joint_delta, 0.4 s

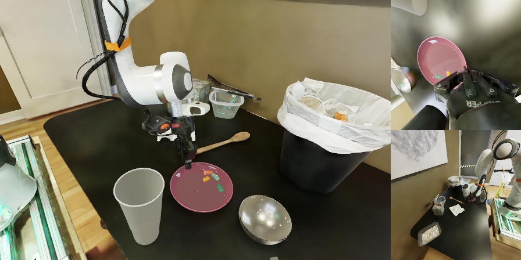R joints -2 32 -8 -134 -49 158 52, 445 -107 24, -9 -34 -94, 22 91 -35, 3. Camera 127 -486 497, 56 62 -56, 76 -65 5

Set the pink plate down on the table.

R502500499499500501501520
